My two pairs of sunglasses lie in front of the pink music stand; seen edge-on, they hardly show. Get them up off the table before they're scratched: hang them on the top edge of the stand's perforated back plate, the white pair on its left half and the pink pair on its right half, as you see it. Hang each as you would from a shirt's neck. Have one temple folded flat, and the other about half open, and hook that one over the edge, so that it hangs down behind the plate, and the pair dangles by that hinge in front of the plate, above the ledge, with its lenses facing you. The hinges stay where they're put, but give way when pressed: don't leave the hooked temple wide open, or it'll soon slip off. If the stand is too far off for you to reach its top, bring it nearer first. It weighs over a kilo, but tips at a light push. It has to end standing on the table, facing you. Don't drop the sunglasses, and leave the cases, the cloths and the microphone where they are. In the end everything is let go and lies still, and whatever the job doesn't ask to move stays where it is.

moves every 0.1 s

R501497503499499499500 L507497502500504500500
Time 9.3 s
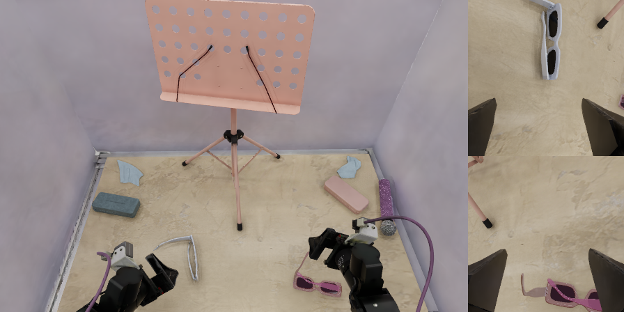C550 R562712352489539591592539494088 L448722330519562576581447523088

R502494507498498497500 L514495504500508500500
R504490511497497495492 L525491507501515501500
R506482515498496494491 L534484511503520500500
R508472521500494493487 L544474515506525499492
R509469524500493493493 L549467519509528497492
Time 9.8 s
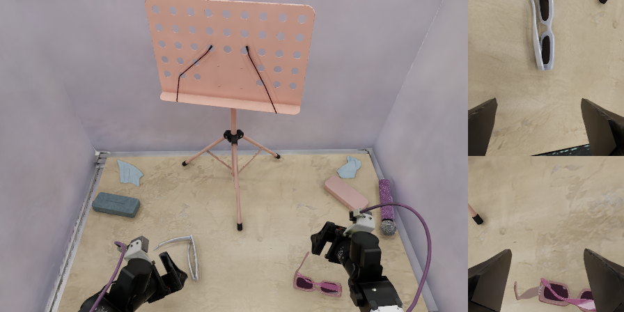C550 R563713356489547587594533494076 L455724331528568568587452513084

R509472525499491493489 L553465521511529496491
R509474526499491493493 L554466520512530495500
R509477523499490493491 L555468519513531495494
R509479522500491494495 L555467518514531494495
R509478520502491494493 L555468518515531493493
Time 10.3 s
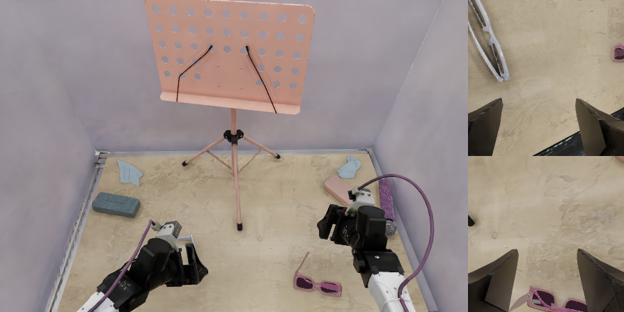C550 R567710365486555583596527499064 L471721336548567557586453483074

R509479519502492495495 L555469517515531492500
R506482513502494496500 L555469517516531491494
R503483508503496498500 L556470517517531491500
R501484504504497499500 L555473515518531491494
R501484503504498499500 L555474514518531490500
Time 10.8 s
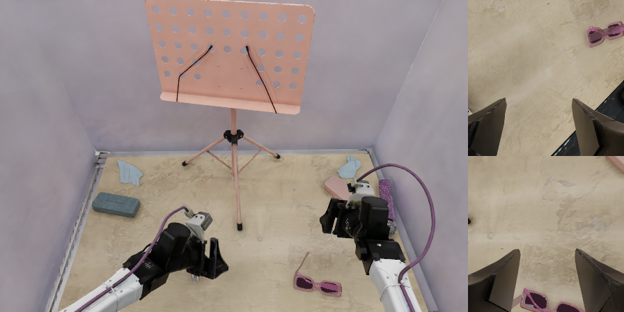C550 R568709368483557581597524503060 L488721340566562542574452453066

R502484504504498499500 L554476513519531489493
R502484504504499499500 L553477512519531489495
R502485504504499499500 L552479510519530488493
R501490503503500500500 L552480509519530487500
R501495501 L551482508520530486494
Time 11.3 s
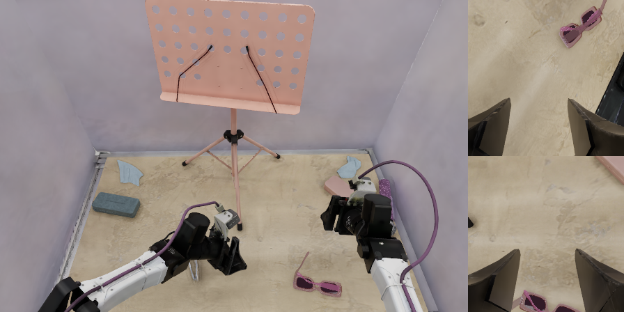C550 R569706369483555582597523505060 L503723344581554525552455427058

R501498500 L549484507520530486500
R500498500 L548486505521530485494
R500498500 L547487504521530485500
R500498500 L545490502521529484494
R500498500 L544492500520529483500
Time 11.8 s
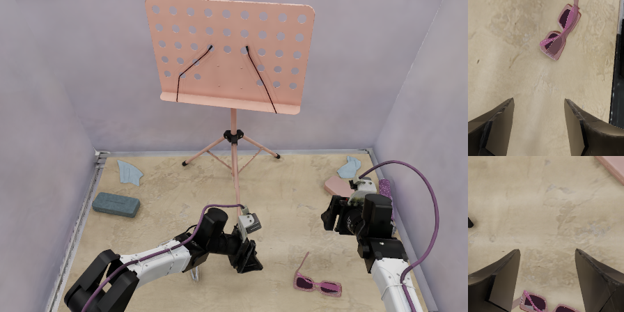C550 R569705369483554582597523505060 L518728345590544506524463410050

L541494498520528483494
L537493497519527483500
L530489498517522484500
L526487498516519485500
L522487498514517486500
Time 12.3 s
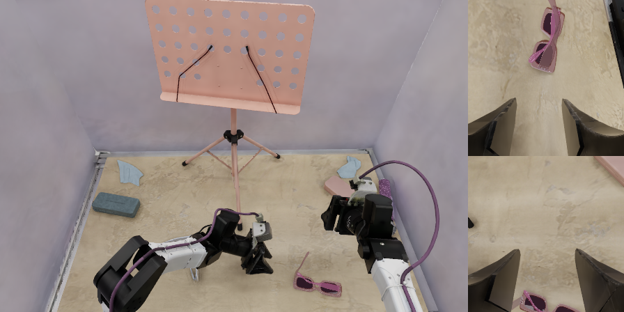C550 R569705369483554582597523505060 L527733344593535489498474403046

L521488497513516487500
L519490497511514488500
L515489497509511490500
L514489498509510490494
L513488498508510490495
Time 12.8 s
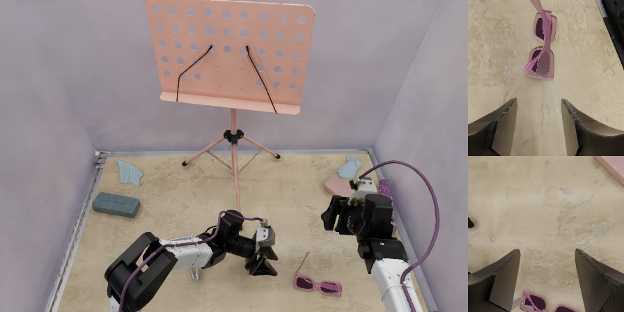C550 R569705369483554582597523505060 L530735343594530482487481403043

L514489499508511490500
L514491498508511491500
L512490498507509492500
L509488498506507493500
L508486498505506494500
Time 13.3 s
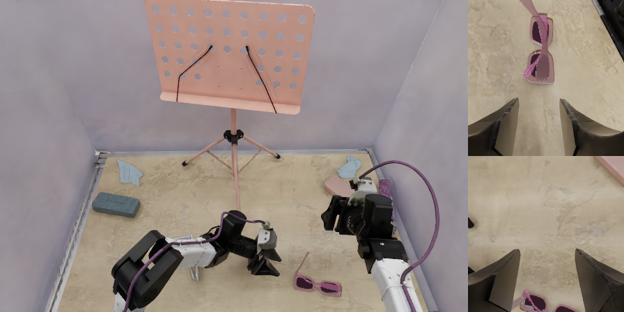C550 R569705369483554582597523505060 L532736343593528478481485403041

L507486499505505494500
L507487500504505494500
L507487499504504495500
L506488500503504495500
L504492499502503497500
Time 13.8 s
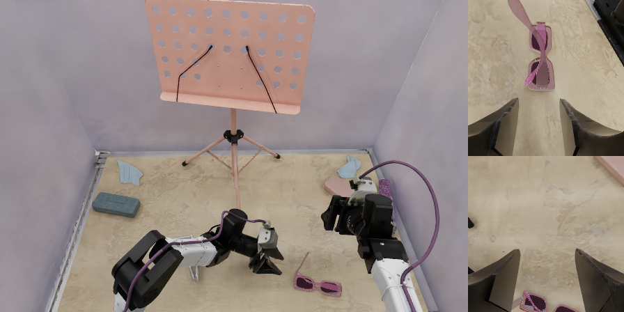C550 R569705369483554582597523505060 L534733343594524475477489403041

L501497499
hold
L499502500
L499502501
L499502501
L499502501
L499502501
hold
L508505497500499500500
L515508494
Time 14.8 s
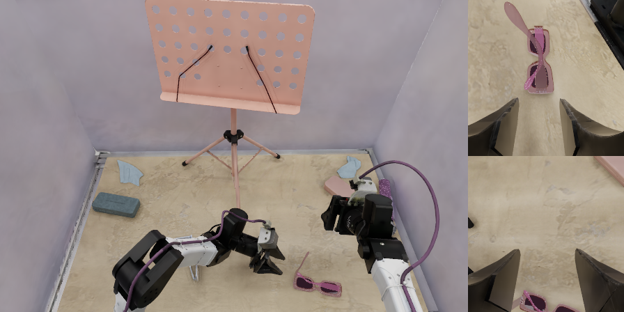C550 R569705369483554582597523505060 L535733342594523473475490404041

L519509492500498499500
L520506494
L518501499500496498500
L515497504501496498500
L511496507501496499500
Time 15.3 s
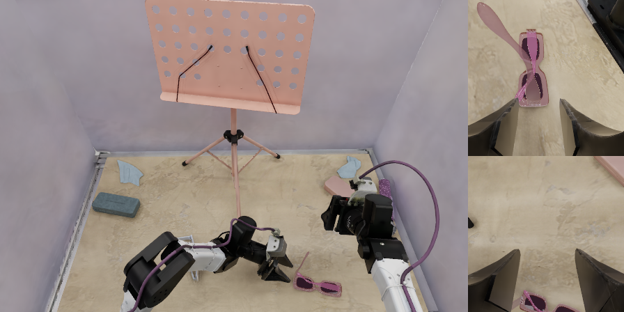C550 R569705369483554582597523505060 L541737338593523472473490404041

L510497505501496499500
L510498503500496500500
L511500502500496500500
L512501501499496500500
L510500503500496500500
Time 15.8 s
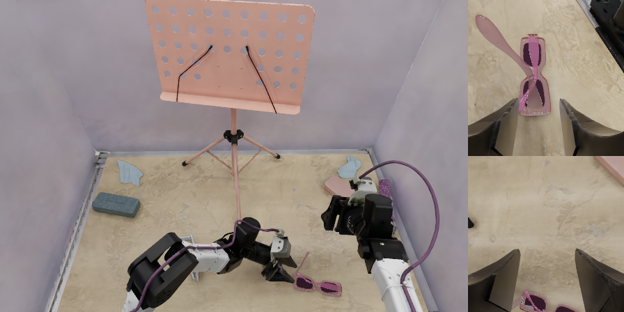C550 R569705369483554582597523505060 L544737338593522472474491404041

L507499504500496500500
L505498505500497500500
L503497505500497500500
L503497505500497500500
L502499503
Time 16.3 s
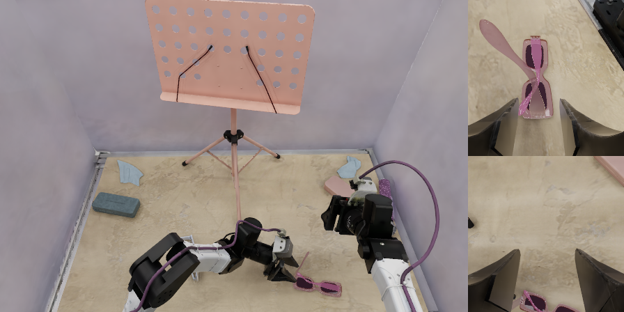C550 R569705369483554582597523505060 L545737338594522474475491404041

L501499502
L501498501
hold
hold
hold
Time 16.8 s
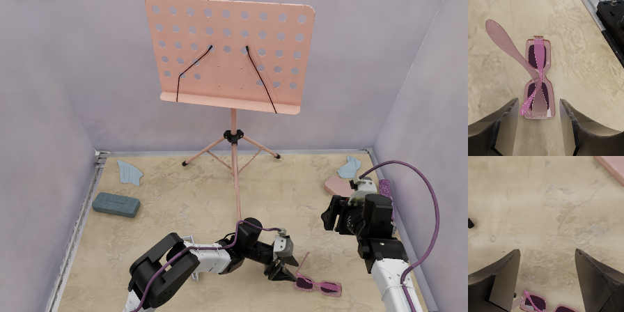C550 R569705369483554582597523505060 L545737339594523475477491403041

L500499500500500500482
L500499500500500500482
L500499500500500500487
hold
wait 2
L500499500500500500494
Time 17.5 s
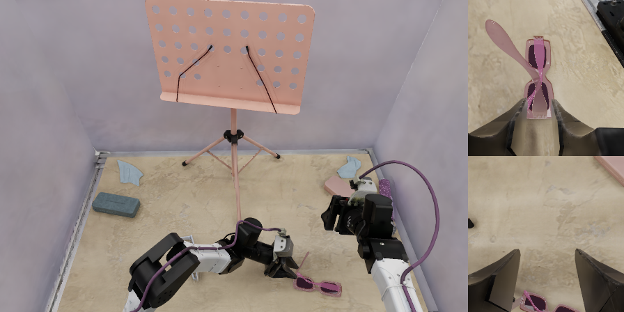C550 R569705369483554582597523505060 L545737339594523475477491403023

L500499500500500500494
L500499500500500500495
hold
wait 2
L500499500500500500493
L500499500500500500493
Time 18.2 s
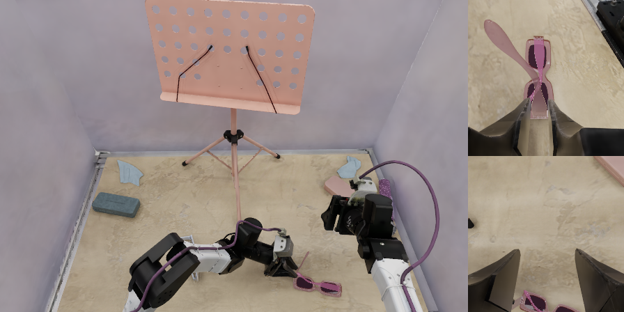C550 R569705369483554582597523505060 L545737339594523475477491403016

L500499500500500500495
hold
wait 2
L500499500500500500485
hold
hold
